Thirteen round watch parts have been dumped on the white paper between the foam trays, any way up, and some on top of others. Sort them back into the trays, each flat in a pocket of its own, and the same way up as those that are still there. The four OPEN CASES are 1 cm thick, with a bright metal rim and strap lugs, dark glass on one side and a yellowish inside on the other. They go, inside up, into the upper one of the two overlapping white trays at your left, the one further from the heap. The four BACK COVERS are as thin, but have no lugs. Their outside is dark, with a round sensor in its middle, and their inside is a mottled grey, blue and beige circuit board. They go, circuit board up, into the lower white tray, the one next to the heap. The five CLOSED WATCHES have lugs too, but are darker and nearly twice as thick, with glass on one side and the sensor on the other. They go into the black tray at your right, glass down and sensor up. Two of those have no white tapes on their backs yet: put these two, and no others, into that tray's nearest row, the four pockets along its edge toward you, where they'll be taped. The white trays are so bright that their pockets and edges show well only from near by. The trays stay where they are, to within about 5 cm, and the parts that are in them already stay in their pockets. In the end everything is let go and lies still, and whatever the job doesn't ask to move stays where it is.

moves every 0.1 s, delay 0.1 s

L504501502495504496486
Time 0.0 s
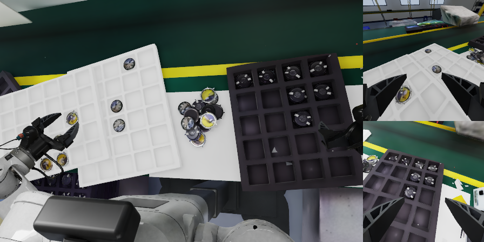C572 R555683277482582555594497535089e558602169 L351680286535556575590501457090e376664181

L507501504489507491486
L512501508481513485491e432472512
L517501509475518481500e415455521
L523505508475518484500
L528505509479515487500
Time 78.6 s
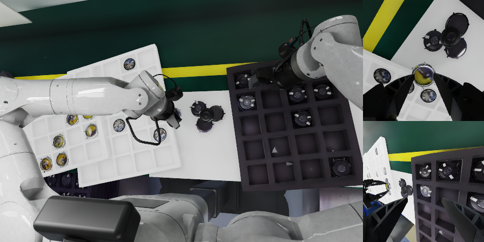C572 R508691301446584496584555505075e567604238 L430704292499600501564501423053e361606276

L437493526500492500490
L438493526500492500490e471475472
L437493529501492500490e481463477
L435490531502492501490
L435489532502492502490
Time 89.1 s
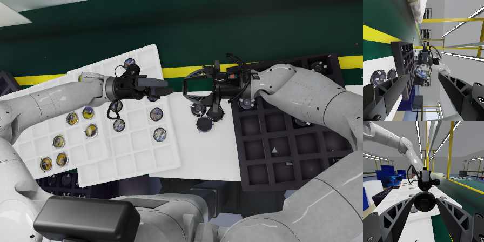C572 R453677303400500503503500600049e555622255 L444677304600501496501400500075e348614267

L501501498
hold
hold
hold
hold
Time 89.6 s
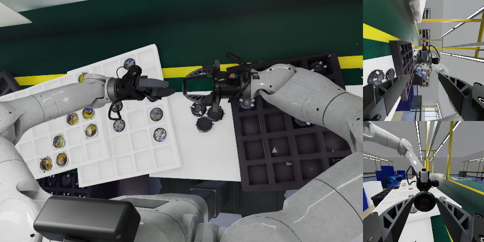C572 R453677303400500504504500600049e555624255 L444677304600500496500400501075e349615267

hold
hold
L510500501500500501492
L520500501500499501492
L525499499500500500494
L524499498
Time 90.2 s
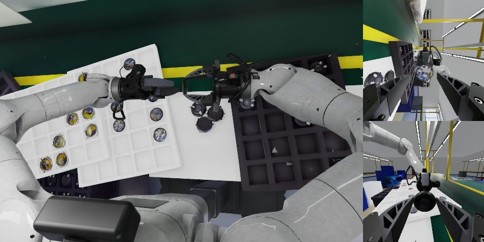C572 R453677303400500504504500600049e556624255 L449677304600501497501400500068e350615268

L518500498
L512499497
L506500498e499504498
L503500499e498504497
L500500499500500500469
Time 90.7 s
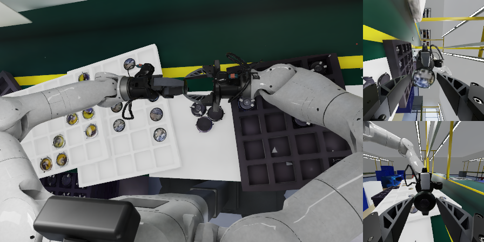C572 R453677303400500504504500600049e556624255 L455677304600501496501400500068e352616270

L499501499500500500468
L500500500500500500481
L500499500499500500488
L500499500500500500488
L500500500500500500488
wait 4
R500500501500500499519
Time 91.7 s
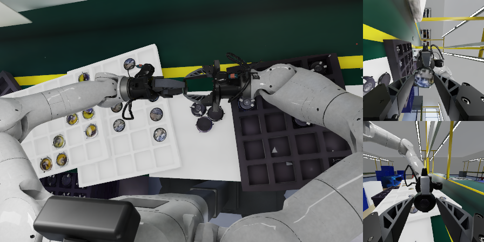C572 R453677303400500504504500600049e556624255 L455677304600501496501400500049e352617270

R500500501500500499519
R500500500501500500515
hold
hold
hold
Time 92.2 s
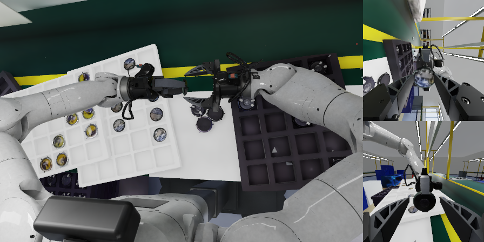C572 R453677303400500504504500600067e556623254 L455677304600501496501400500049e351616269

hold
R512501499 L488501501
R524502499 L476502502
R521509501491509489508 L468512510504503515490
R509515500483517478508 L467519516509507530490
R500511493481519476505 L467514525513509535490e493466496
R497511492481519476500 L468514524512510535490e499471500
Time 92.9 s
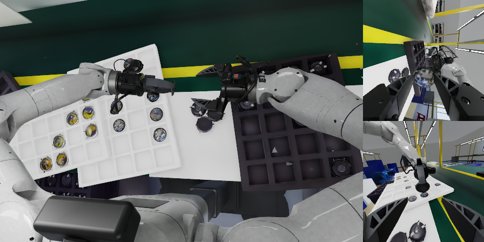C572 R460683303404523518522515597074e562617248 L442685307595529489529405492049e349609268

R495512491481519476500 L469514525512510534490
R494512491481519476500 L470516525512510534490
R493512490481518476500 L470517524512511535490
R490511492482517476500 L469517523511511535490
R489511493482517476500 L470516523511511534490
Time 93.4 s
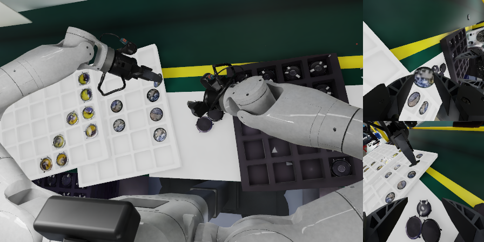C572 R460693300437572530566528570075e562611248 L425696318556582487575443465049e354596272

R490512493481517475500e459502549 L470517522511510535490
R490512494481517475500e449502550 L475515517509509530490
R489513495481518476500 L481512513507508524490
R491511497485515480500 L486509509505506516490e530488511
R492509500488513483500 L492505507503504511490e526488508
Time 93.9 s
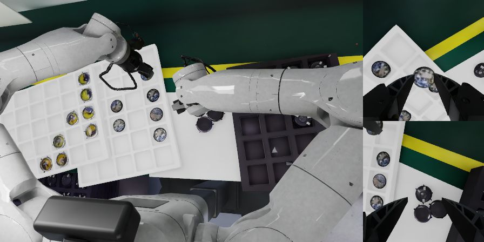C572 R458701296484598511593511535075e541610271 L412704327507600498585493448049e369588279

R495506501492509488500 L494501505502502506490
R495504502495505493500 L499499503
R498502501498503497500
R498501501 Le506495501
Le506495501
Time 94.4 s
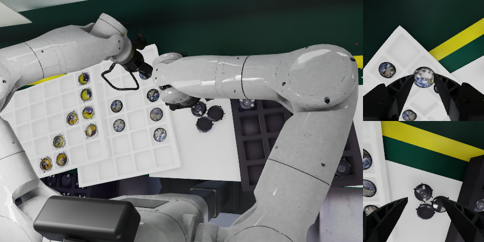C572 R456703295500600500597500523075e527610278 L410705329500600500584500445049e375586281

hold
hold
hold
L501506501
L502512501
L502516500
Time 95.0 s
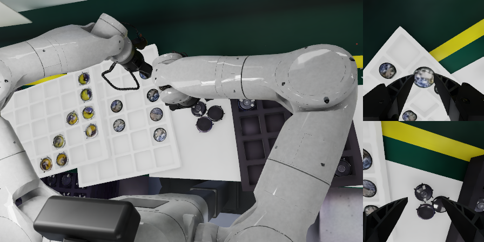C572 R456703295500600500597500522075e527610278 L410705329500600500584500445049e376585281

L501516500
L500514500e511504504
L499512499e511502504
L498507500
L500504501
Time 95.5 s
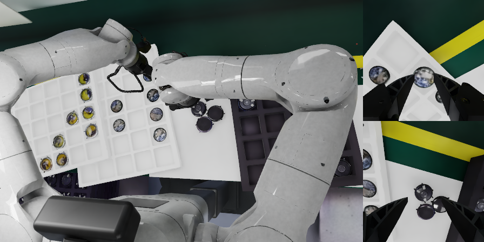C572 R456703295500600500597499522075e527610278 L411712329500600500584500445049e380588283

L500503500500500500514
L500502500500500500508
L500501500500500500505
hold
hold
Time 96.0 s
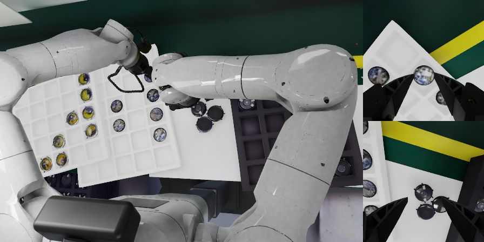C572 R456703295500600500597499522075e527611278 L411712329500600500584500445057e380589283

hold
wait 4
R500509500499500500488 L500489500
R499518500499500501488 L500479500
R500523498499500501492 L499466495498493491519
R501522498 L499459489495486482519
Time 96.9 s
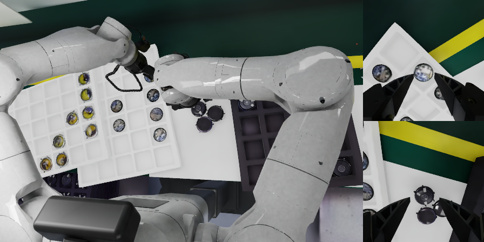C572 R456707296499600500597501522064e526613278 L411708328502600499584498446061e377586281

R501519498 L494464472492480476511
R500515499e499515498 L493472457491478473500
R500510499e500513498 L492480455491480476500
R499506499 L494482463493483479500
R501502500 L497487475496488485500
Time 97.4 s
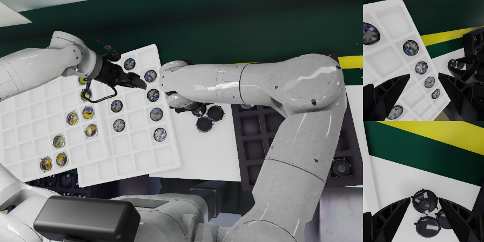C572 R456715295500600500597501522063e526619278 L409694311543590491587456479075e353581266

L498492484498492491500
R500500500500500500473 L501494494499497496500e496497493
R500500500500500500473 L500497498e502495499
R500500500500500500484
R500500500500500500484
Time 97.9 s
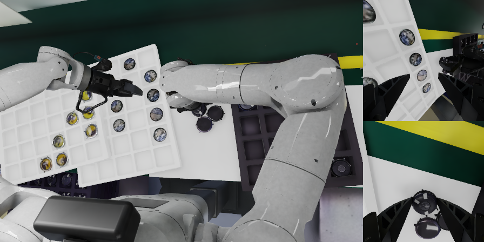C572 R456715295500600500598500522053e526619278 L408691305553584492583446489075e345582258

R500500500500500500484
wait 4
R500489500500501500490
R500477500500502500490
R518470503500512500490 L512502495501502503500
R537470504500522500490 L524505490502504507500
R556478507501525500490 L544508479503507512500
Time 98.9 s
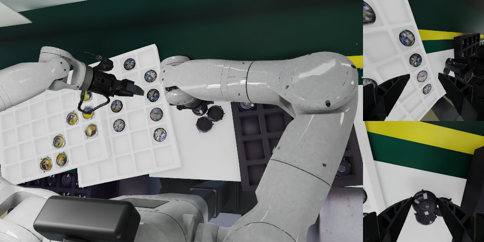C572 R460707295500600499599500510053e531615275 L410692304550586493585449487075e348580260

R562485506501525500490 L557510474504509516500
R567489505500526500490 L564511468503512517500
R567490504500525500490 L563513467503512517500
R567491505500525500490 L561514466503512518500e566506535
R567493504499525500490 L561514466503512518500e568518532
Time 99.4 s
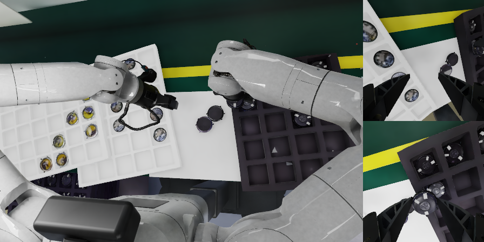C572 R492700298499600500594501466053e554610259 L437697294523597497593477472075e373574274

R558498504500522500490 L557513469502510514500
R549503504500519500490 L549511474502508512500
R533504502500513500490 L532508483502506508500e526534514
R522504501500509499490 L524506485499504503500
R509502500500504500490e503506494 L510504492
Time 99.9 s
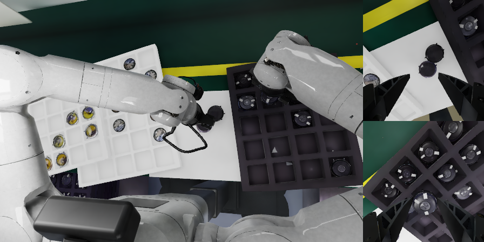C572 R515700299500600500579501438053e565609244 L459702282501600501591500459075e397584284

R504501500e501506497 L504501496e500508502
R501500500 Le496507502
hold
hold
hold
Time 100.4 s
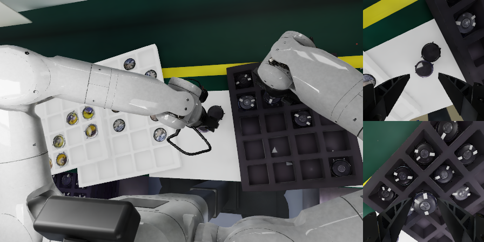C572 R517700299499600500577501437053e566611242 L461702281500600500591500458075e398587285

hold
R500507501
R500514501
R500519500
R500520499
R500517499
R500513499
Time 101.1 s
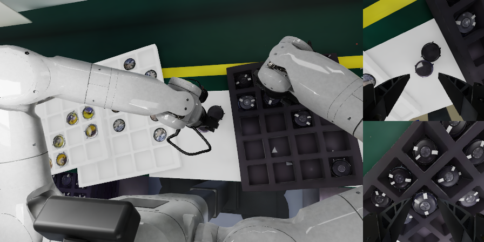C572 R517707299499600501577501437053e565612244 L461702281500600500591500458075e398587285

R500509499
R500506499
R500503499499500499514
R499502499499500499506e499506500
Re500506499
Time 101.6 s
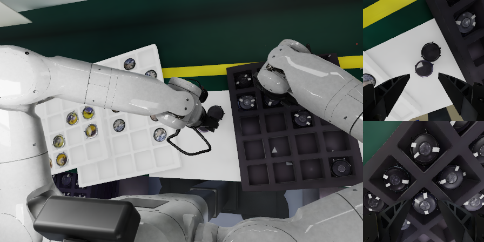C572 R517710299500600500577500437058e564613245 L461702281500600500591500458075e398587285

hold
hold
hold
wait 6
R500490501 L501509500500499500488
R500481501 L501518499500499500488
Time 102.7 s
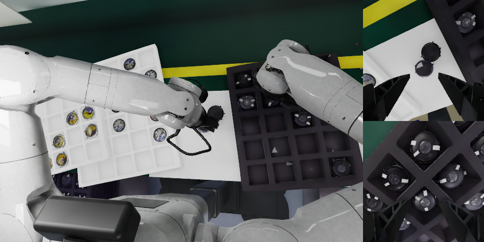C572 R517710299500600499577499437059e564614244 L461703281500600500591500458073e398588285

R498476502503489509500 L501524499500499501492e495534506
R497477501506478517500 L501524499e491540506
R497478502507476520517 L502521495
R492479503506475521517 L501516497
R490480505506476520511 L500510500e492521500
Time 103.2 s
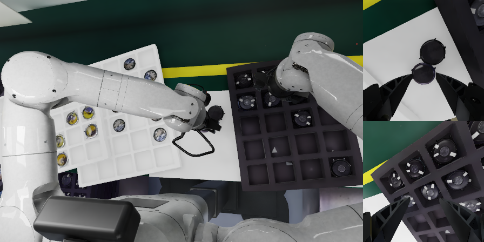C572 R514700299476597503591524465070e568611235 L461712280499600500591501458064e397600287

R489481505506477520500 L500507500e490523500
R490485504505481517500 L501505498
R493489504504485513500 L501502500
R495493502502489508500 L500500501500500500473
R499496499501491504500e495477513 L500500501500500500473e492513499
